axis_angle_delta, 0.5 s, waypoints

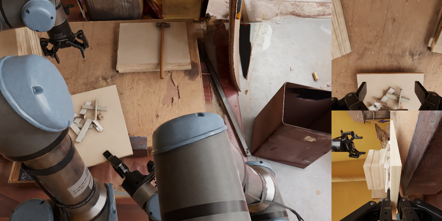R 242 193 49, 64 77 -3, -4 0 -100, 12. L 551 361 175, -12 -4 -99, 36 -93 0, 87. Camera -23 -24 909, 47 3 -88, 8 -100 1

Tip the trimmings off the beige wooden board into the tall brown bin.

right position: 5.2 -12.7 6.8; rotation: 0.10 -0.27 0.96 14.0; gripper: 0.0
left position: 2.8 2.2 11.7; rotation: -0.36 0.93 -0.06 4.8
